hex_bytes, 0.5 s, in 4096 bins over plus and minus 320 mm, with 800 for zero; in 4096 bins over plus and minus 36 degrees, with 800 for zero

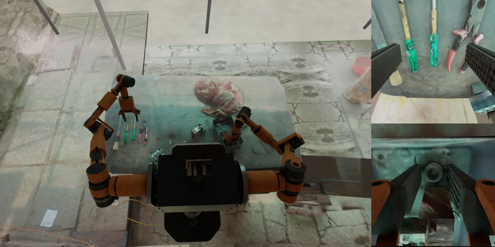R 279 1298 509, 0 100 1, -96 0 -28, 31. L -378 1229 650, 1 94 -35, 100 1 4, 71. Camera 1322, -1 89 46, 100 1 0

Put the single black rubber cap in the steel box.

80C7FC69180080580489C800800800800800800000
